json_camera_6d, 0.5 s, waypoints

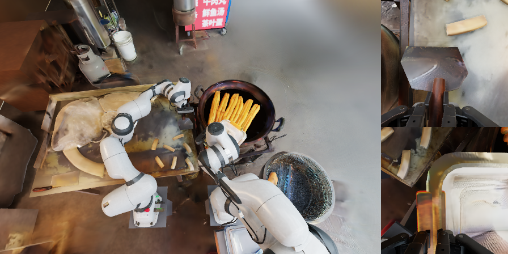R 145 152 996, 11 41 91, 70 -68 22, 11. L -58 -93 1325, -6 59 80, -99 10 -14, 20. Camera 1335, 0 -46 -89
{"right": {"position": [0.145, 0.152, 0.996], "rotation": [-0.707, -0.608, 0.362, 0.699, -0.680, 0.223], "gripper": 0.011}, "left": {"position": [-0.058, -0.093, 1.325], "rotation": [0.160, 0.800, -0.578, -0.985, 0.096, -0.141], "gripper": 0.020}}

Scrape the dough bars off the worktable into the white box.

{"right": {"position": [0.070, 0.174, 0.987], "rotation": [-0.846, -0.473, 0.247, 0.529, -0.804, 0.271], "gripper": 0.000}, "left": {"position": [-0.058, -0.093, 1.324], "rotation": [0.158, 0.801, -0.577, -0.986, 0.092, -0.142], "gripper": 0.000}}
